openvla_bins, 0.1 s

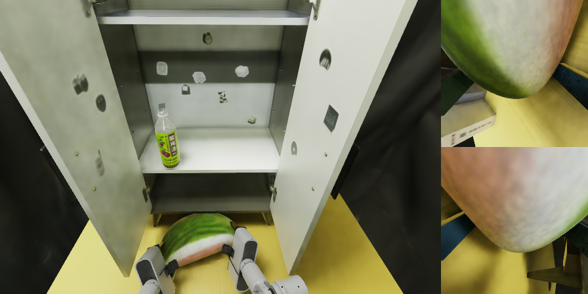R 35 347 809, -25 -8 96, 19 -98 -3, 94. L -188 395 751, -1 6 100, 39 92 -5, 94. Base. Camera 812, 0 -81 -58

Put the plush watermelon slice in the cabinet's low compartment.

128 127 129 125 130 123 254 128 128 129 121 129 125 255 128 128 128
